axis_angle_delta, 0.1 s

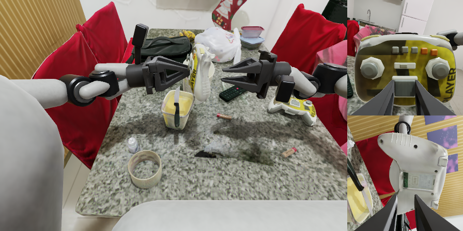R 420 -69 215, 0 100 -2, 24 2 97, 20. L 428 31 221, 1 -99 11, -97 2 25, 25. Base. Camera 64 60 440, 70 0 -72, 0 -100 0

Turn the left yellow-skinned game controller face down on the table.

right position: 0.0 0.0 0.0; rotation: 0.47 -0.56 0.69 0.5; gripper: 2.1
left position: -0.3 -0.2 0.4; rotation: -0.92 0.21 0.32 2.3; gripper: 0.0
base: 0.0 0.0 0.0
